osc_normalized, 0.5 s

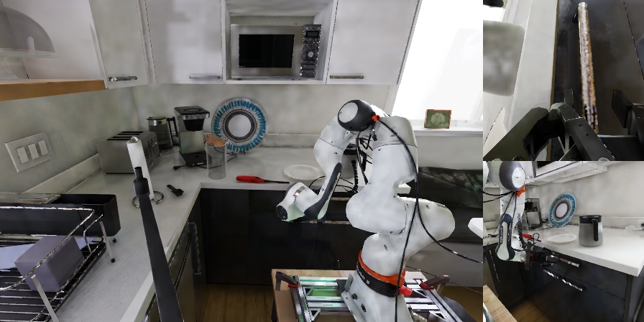R 492 3 -76, 62 -77 -18, -29 -1 -96, 45. Camera -516 425 559, 92 2 -38, 3 -100 0

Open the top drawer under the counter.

[0.005, -0.002, 0.001, -0.006, 0.002, -0.012, -0.05]
